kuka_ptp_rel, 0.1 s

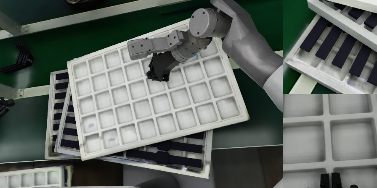R joints 41 46 -59 -88 16 9 64, 373 -79 114, -10 70 -71, 98 18 3, 4. L joints 44 62 -33 -96 -34 4 -66, 329 375 157, 41 -67 -62, -85 -52 1, 0. Camera 126 -213 755, 28 24 -93, -4 -96 -26

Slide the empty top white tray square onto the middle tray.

R: PTP_REL {A1 -0.57, A2 0.76, A3 0.21, A4 -2.13, A5 0.28, A6 1.94, A7 -1.39}
R: GRIP(0.0)
